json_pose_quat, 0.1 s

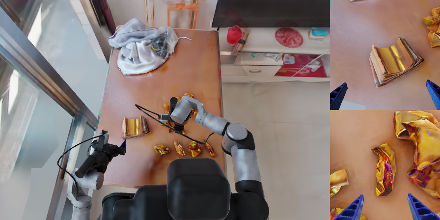R 441 -22 93, 4 10 -99, 98 -18 2, 59. L 342 312 217, 78 -23 -58, -27 -96 3, 103. Camera 47 46 1258, 39 1 -92, -2 -100 -2
{"right": {"position": [0.441, -0.022, 0.093], "rotation": [0.025, -0.767, -0.639, -0.049], "gripper": 0.059}, "left": {"position": [0.342, 0.312, 0.217], "rotation": [0.074, 0.881, -0.114, 0.453], "gripper": 0.103}}

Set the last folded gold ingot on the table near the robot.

{"right": {"position": [0.441, -0.021, 0.063], "rotation": [0.021, -0.770, -0.636, -0.042], "gripper": 0.058}}
